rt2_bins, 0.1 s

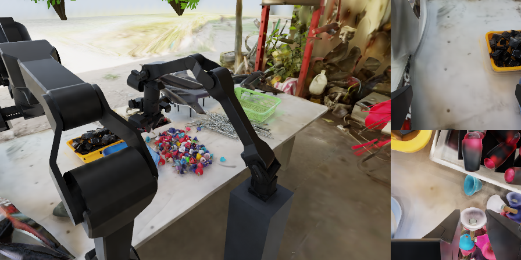R 466 -143 69, 17 5 -98, 27 -96 0, 17. L 353 224 281, 76 -1 -65, -1 -100 0, 86. Camera -249 292 518, 63 -60 -48, -69 -72 0

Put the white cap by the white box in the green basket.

0 127 125 133 128 128 125 255 128 128 128 128 128 128 0
